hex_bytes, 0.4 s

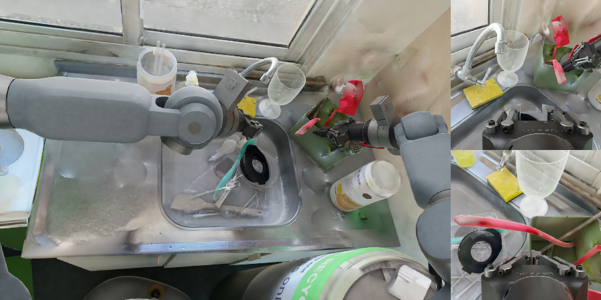R 460 731 434, -36 85 39, 72 -2 70, 3. L 229 624 375, 60 68 41, 70 -20 -69, 35. Camera 834, 22 88 42, 97 -24 0

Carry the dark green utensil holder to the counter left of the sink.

8026967FD92B7FE62FFFF95C9A2B938177CB7C9AB1
